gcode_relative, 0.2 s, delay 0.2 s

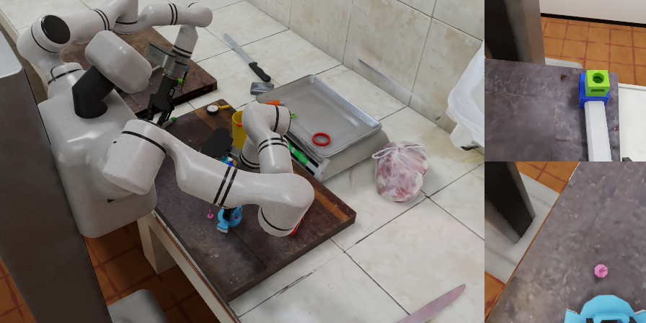R 223 -155 91, -13 23 -96, 86 51 1, 32. L 248 282 78, -55 -10 -83, -17 99 -1, 38. Camera -221 -833 1010, 42 60 -68, 82 -58 0

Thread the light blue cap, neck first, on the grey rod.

T1 G91 G1 X-0.9 Y1.3 Z0.9 A0.0 B0.0 C0.1 S18.4
T2 G91 G1 X0.0 Y0.0 Z0.0 A0.0 B0.0 C0.0 S37.7
